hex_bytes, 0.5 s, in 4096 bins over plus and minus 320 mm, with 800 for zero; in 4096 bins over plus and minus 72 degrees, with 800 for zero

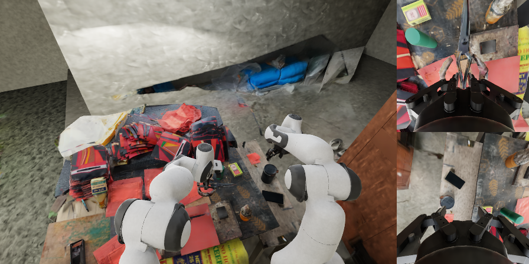R 475 984 804, -8 100 -3, -93 -9 -35, 85. L 42 1020 637, 3 100 1, 7 1 -100, 25. Camera 1194, 0 69 73, 100 0 0

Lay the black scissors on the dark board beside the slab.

800800800800800800000B8F77B83F803800AA1FF7
